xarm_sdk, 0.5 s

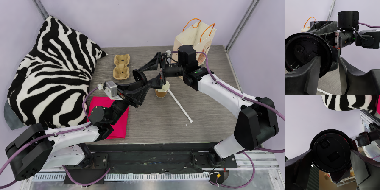R 292 21 308, 12 97 -21, -30 -17 -94, 72. L 243 23 322, 65 -61 45, -75 -57 33, 34. Camera -110 15 856, 50 2 -87, -1 -100 -3
right.set_servo_cartesian([291.9, 21.1, 308.1, -102.5, 15.6, -10.4])
right.set_gripper_position(702)
left.set_servo_cartesian([243.1, 22.6, 322.1, 36.5, -56.0, 95.3])
left.set_gripper_position(332)

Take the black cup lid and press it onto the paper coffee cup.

right.set_servo_cartesian([300.4, 8.8, 305.7, -103.3, 14.7, -10.5])
right.set_gripper_position(663)
left.set_servo_cartesian([234.3, 45.8, 323.4, 36.8, -56.2, 95.4])
left.set_gripper_position(355)
